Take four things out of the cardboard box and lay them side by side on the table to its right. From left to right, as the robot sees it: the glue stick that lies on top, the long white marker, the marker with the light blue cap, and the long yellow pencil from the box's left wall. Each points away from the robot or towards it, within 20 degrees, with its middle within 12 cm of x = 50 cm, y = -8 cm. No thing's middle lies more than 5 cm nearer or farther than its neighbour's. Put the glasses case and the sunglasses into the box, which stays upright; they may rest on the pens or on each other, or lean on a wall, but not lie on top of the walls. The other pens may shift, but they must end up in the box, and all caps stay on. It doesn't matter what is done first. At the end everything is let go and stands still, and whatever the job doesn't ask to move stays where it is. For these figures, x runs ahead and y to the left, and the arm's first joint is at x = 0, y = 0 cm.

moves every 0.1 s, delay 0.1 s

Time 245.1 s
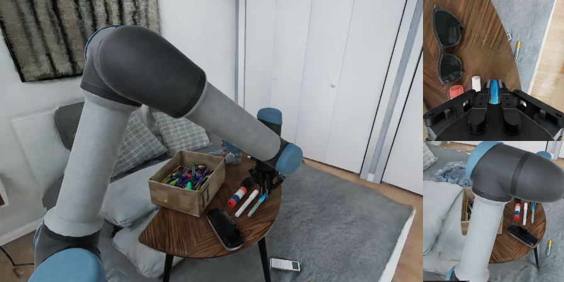C527 R540645421500600500581500442012

R499505499
R499504499
R500503500500500500514
R499502500500500500507
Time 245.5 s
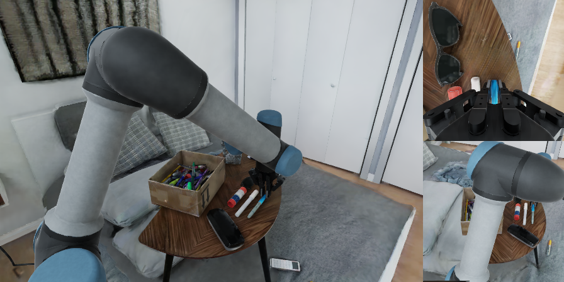C527 R540646421500600500581500442012

R499502499500500500507
hold
R500498499
R500495500
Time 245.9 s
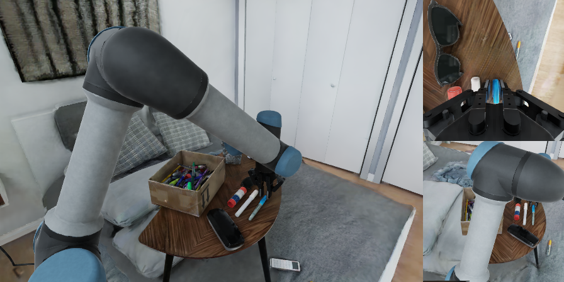C527 R540646421500600500581500442019

R500491500
R501487500
R501484500500500499494
R501483500500500499494
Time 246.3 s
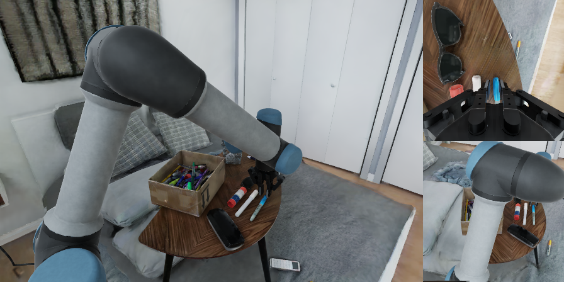C527 R540644421499600500581500442018

R501488500500500499495
R501493501
R502496501
R501496501
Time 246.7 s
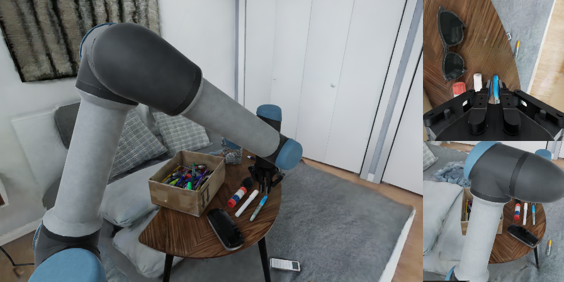C527 R540641421500600500581500442013

R501497500
R501497500
R501498500
hold
hold
